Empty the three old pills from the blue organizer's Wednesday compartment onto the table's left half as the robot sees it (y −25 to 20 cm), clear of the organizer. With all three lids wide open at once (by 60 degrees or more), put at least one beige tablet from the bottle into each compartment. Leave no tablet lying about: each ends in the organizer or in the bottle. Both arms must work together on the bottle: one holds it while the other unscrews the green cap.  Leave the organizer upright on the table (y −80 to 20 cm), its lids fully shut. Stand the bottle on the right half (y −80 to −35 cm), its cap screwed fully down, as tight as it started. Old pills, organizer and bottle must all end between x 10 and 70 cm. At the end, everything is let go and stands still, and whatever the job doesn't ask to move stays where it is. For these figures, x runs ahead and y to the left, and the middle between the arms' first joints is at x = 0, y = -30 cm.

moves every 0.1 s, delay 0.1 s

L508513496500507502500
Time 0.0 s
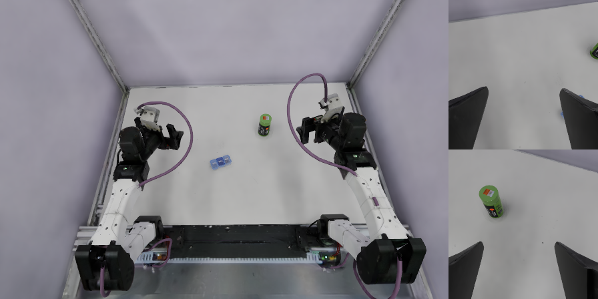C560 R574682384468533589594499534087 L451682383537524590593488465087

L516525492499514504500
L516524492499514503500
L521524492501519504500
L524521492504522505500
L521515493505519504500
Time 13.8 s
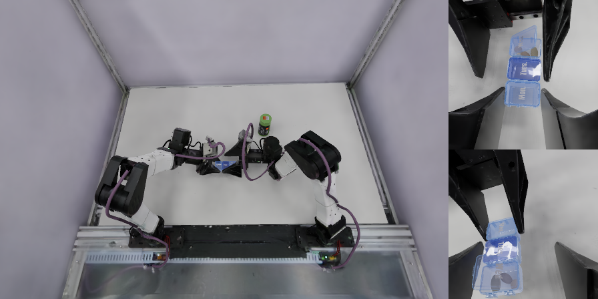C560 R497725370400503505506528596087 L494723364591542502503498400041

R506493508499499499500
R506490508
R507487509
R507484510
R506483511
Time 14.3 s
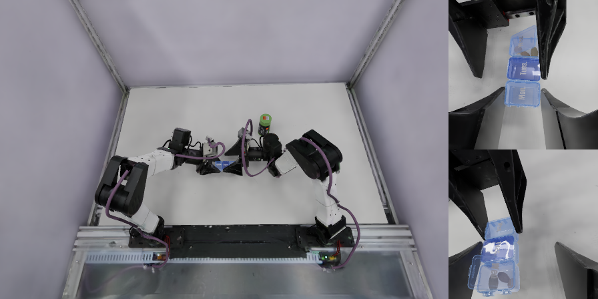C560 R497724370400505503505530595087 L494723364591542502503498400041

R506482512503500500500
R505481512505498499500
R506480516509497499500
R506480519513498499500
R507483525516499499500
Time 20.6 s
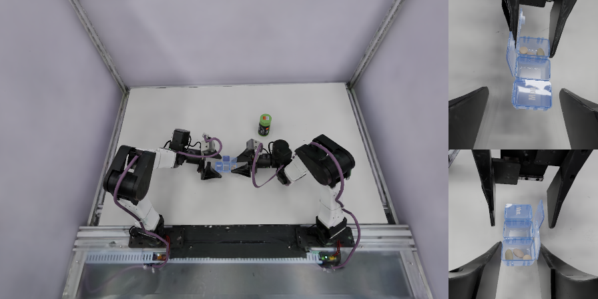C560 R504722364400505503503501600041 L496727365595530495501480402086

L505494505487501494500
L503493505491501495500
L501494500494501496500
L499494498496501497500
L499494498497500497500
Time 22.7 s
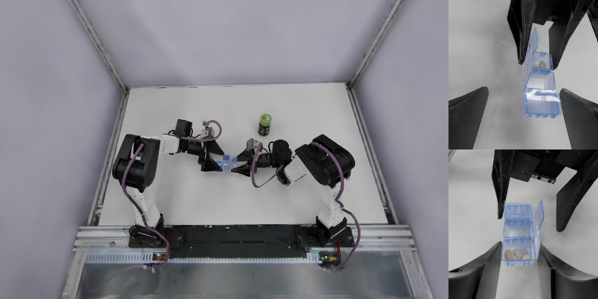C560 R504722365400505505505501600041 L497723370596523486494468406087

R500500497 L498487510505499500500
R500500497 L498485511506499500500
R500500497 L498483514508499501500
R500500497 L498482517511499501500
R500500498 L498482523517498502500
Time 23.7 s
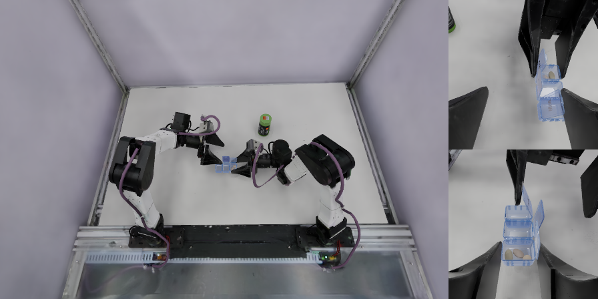C560 R504722362400504499500501600041 L497714378597524491493488401087

R500500506501503500490 L496495515519498503500
R500501507501504500490 L494498502514498503500
R500500507501504500490 L492501485510498502500
R500501507500504500490 L491506471505498503500
R500501506500503500490 L492509471503499503500
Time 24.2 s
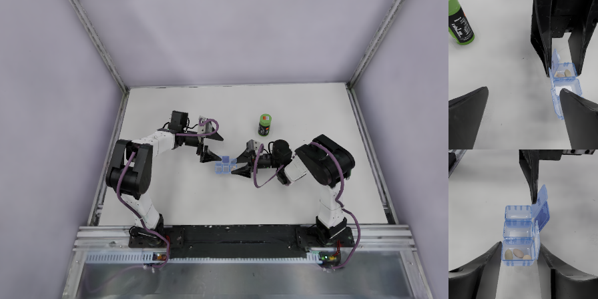C560 R504722363400504501501501600041 L495713373597524493494498400087

R500501504 L495511475502499503500
R500501503 L497513480502499503500
L498516479502499503500
L500513484502499503500
L501513490502499503500
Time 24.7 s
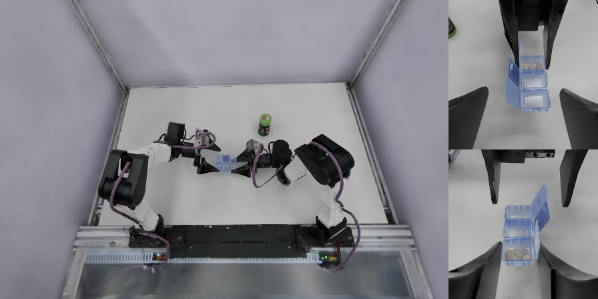C560 R504722364400504502502501600041 L493716366597524493494498400087

L501513495502499503500
L501516496501499503500
L501516496500499503500
L501518495499499503483
L501520495498499503483
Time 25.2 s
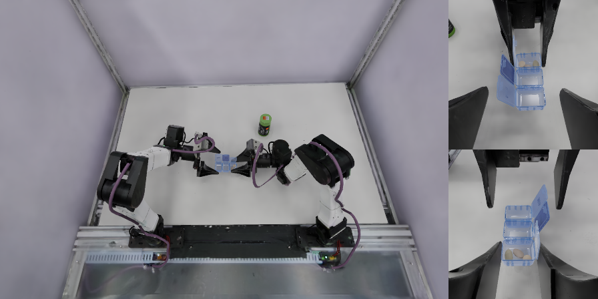C560 R504722364400504502502501600041 L493717366597523494494501400082

L501522494497499504488
L501521495496499504500
L501519495496499504500
L501517495497499504500
L501517495497499504500
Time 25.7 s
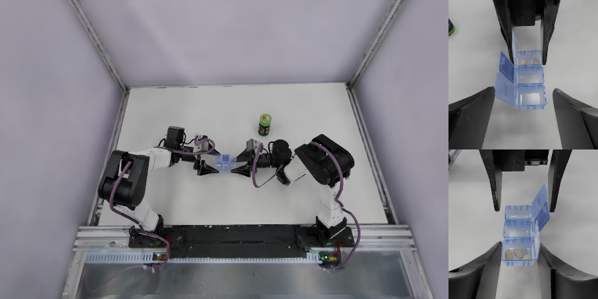C560 R504722364400504502502501600041 L493718366597523495494502400070

L501517494496499504500
L501517494496499504500
L501515495496499504500
L500509497498499503500
L500503500
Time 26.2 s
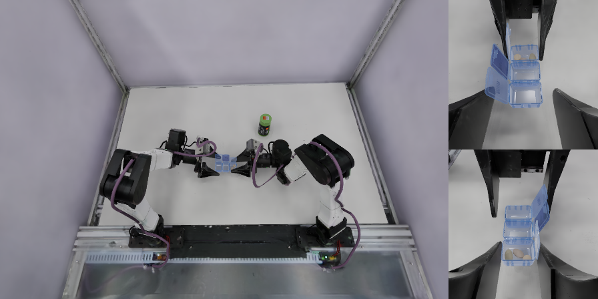C560 R504722364400504502502501600041 L494722364596526494495498400070

hold
hold
hold
hold
hold
L500498500501501499460
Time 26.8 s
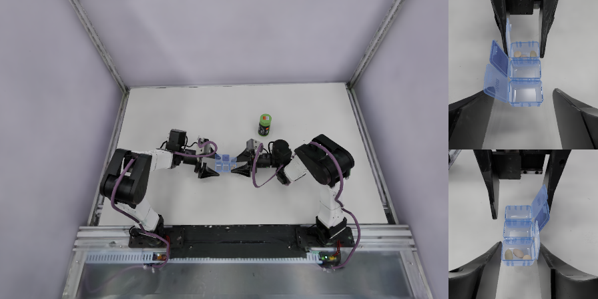C560 R504722364400504502502501600041 L494723364596527495495498400070

L500499500501501499460
L500499500501501499460
L500498501501501499462
L500498501501501499462
L500498501501501499462
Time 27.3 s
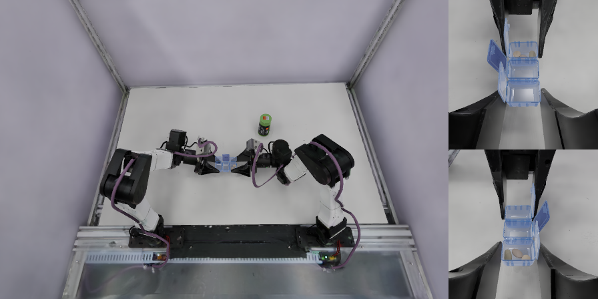C560 R504722364400504503503501600041 L494723364596527495495497400039

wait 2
R500500498500500500540
R500500498500500500540
R500500499500500500540
R500500499500500500511 L501498500
R501501499500500500506 L501498500
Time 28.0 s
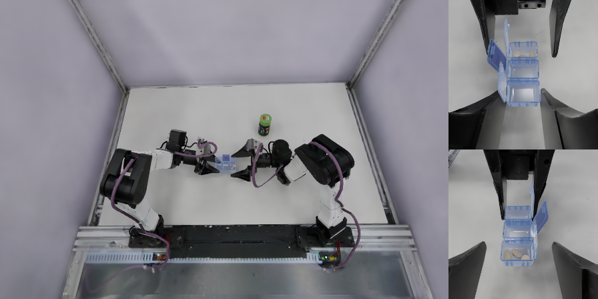C560 R504722364400504503503501600083 L494723364596527494494499400039

L501498501
L501499501
hold
hold
R501502499
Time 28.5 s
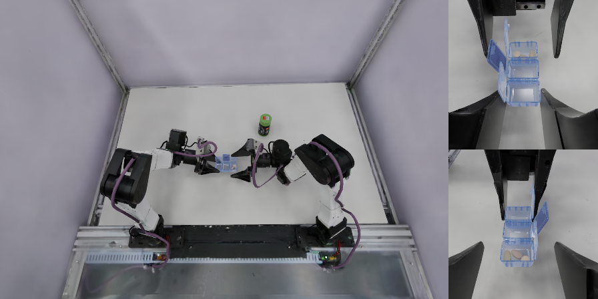C560 R504722364400504503503500600086 L494722364596526494494499400039

R501502499
R507501499
R513501499
R526500497
R537499498
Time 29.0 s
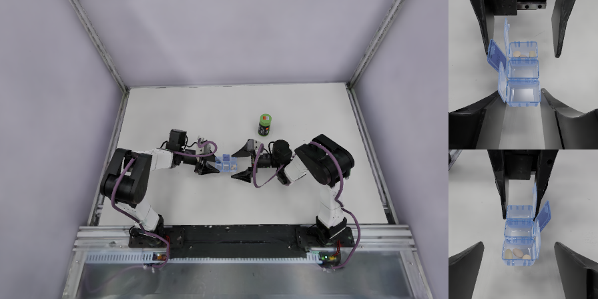C560 R506723363400504502502502600086 L494722364596526494494497400039

R546494499 L496495501502500508490
R547489498503499501500 L492490501504500517490
R537491501504502500500 L486487502505500525490
R527496504502505499500 L481487499507500530490
R519502507500509499500 L474492494506500533490
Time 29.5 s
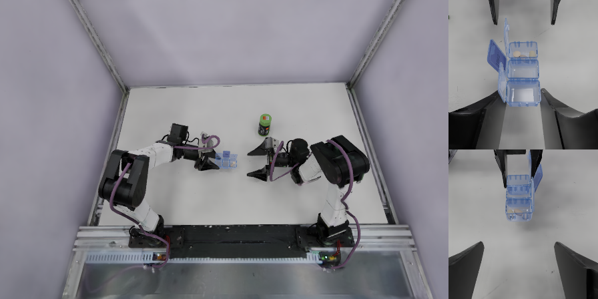C560 R522721366400504508508501600086 L493716367591542495494503400039

R517505511499512498500 L469499491504500535490
R518504516500515498500 L464502490503500536490
R519503520501517499500 L462500492504500536490
R520501522501518499500 L459498493505500536490
R520501522501518499500 L457497493505501536490
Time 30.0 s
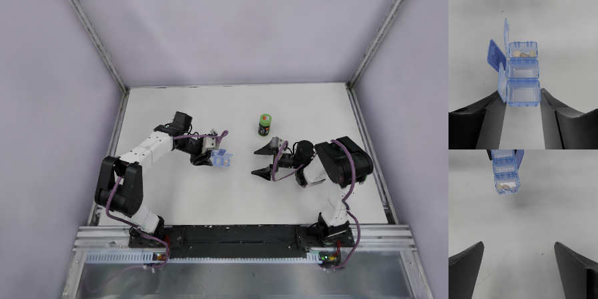C560 R527723369402505520520502598086 L486715367573568497492504400039

R520503522500519499500 L455496494506501536490
R520504522500519499500 L454497495506501537490
R521504522499519499500 L452497496506502537490
R521505523499519499500 L452497497507502537490
R522505523499519499500 L450498498507502536490
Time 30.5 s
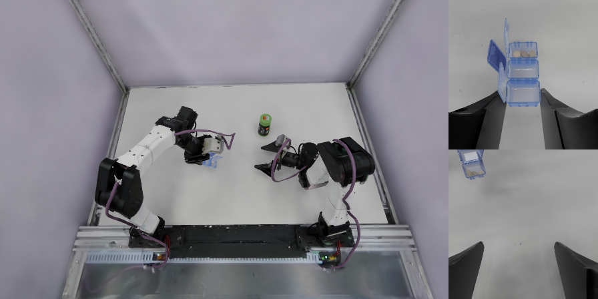C560 R533724377408506540540501592086 L474713368541591501489507401039

R522506522499520498500 L450499498506502537490
R523506521498520498500 L450498499506502537490
R523506522499520499500 L451497501507502537490
R524505522499520499500 L452497502506502537490
R524505522499520499500 L452498501506501538490
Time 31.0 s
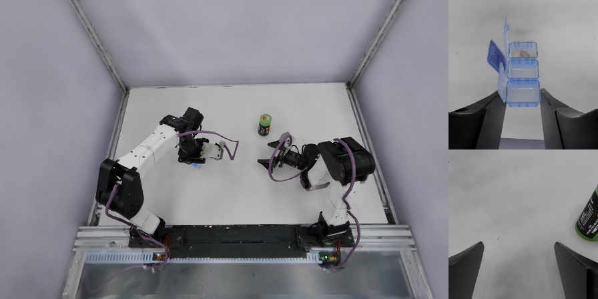C560 R539726383418508556556501583086 L463714368508599508484509402039

R524505522499520499500 L453497501505501538490
R525504522500520499500 L455495502506501539490
R526505522499520499500 L456495501506500539490
R526504522500520499500 L457495500506500539490
R525503522500520499500 L458495498506500539490
